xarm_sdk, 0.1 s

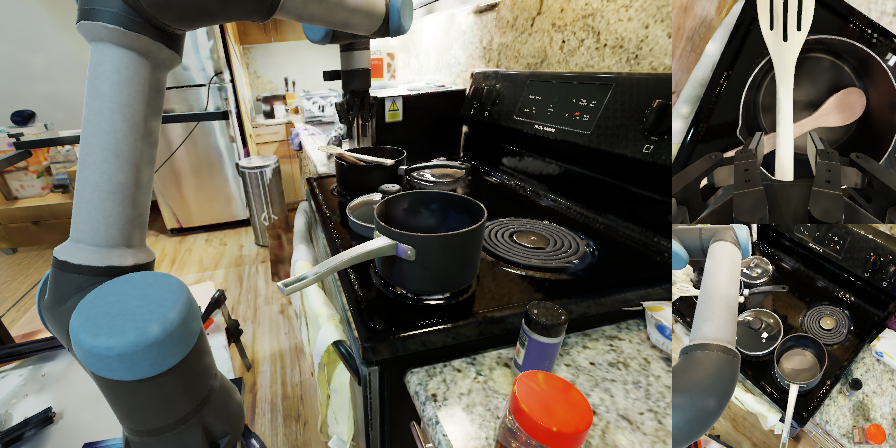R 394 562 231, -1 0 -100, 87 49 -1, 40. Camera 181 -315 404, 13 89 -44, 98 -18 -8
arm.set_servo_cartesian([394.2, 562.0, 230.7, -179.7, -0.2, 119.2])
arm.set_gripper_position(401)

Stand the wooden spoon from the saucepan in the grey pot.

arm.set_servo_cartesian([387.6, 571.7, 225.6, -179.8, -0.3, 119.0])
arm.set_gripper_position(402)
